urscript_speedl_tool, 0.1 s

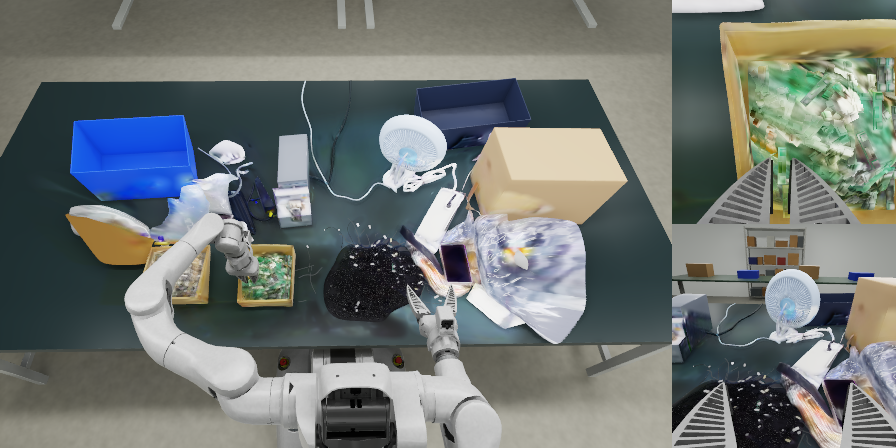R 293 1168 489, 0 35 94, 100 -3 1, 119. L -297 1344 594, 0 100 3, 100 0 -4, 17. Camera 1401, 0 85 53, 100 -1 0

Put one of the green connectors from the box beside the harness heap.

speedl(in_tool([0.000, 0.000, 0.000, 0.00, 0.00, 0.00]), a=5) # right
rq_move(3) # right
speedl(in_tool([-0.012, 0.010, 0.006, 0.00, 0.00, 0.00]), a=5) # left
rq_move(219) # left
